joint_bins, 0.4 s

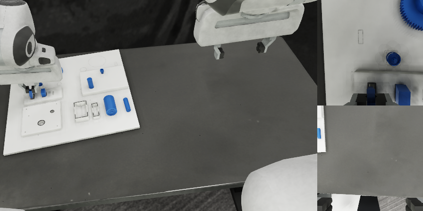R joints 0 -38 1 -158 0 120 45, 334 -242 320, 1 -2 -100, 2 -100 2, 78. L joints -2 36 4 -114 10 145 35, 587 295 47, -8 14 -99, 7 -99 -15, 8. Camera -122 5 700, 66 -11 -75, -17 -99 0

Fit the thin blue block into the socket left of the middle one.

128 128 128 128 128 128 128 255 127 131 128 130 128 129 127 13
